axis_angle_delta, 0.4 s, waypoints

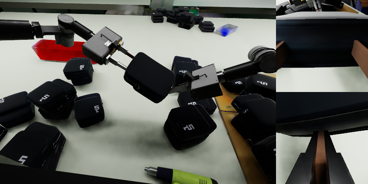R 502 -83 233, 9 81 -58, 96 -23 -17, 0. L 561 89 312, -28 -87 -40, -93 35 -12, 61. Base. Head 6 47. Camera 132 8 612, 68 8 -73, 11 -99 0

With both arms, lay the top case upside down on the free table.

right position: 0.0 0.5 0.1; rotation: 0.67 0.14 -0.73 0.8
left position: -0.2 0.2 -0.4; rotation: 0.28 0.89 0.37 4.5; gripper: 6.1
base: 0.0 0.0 0.1
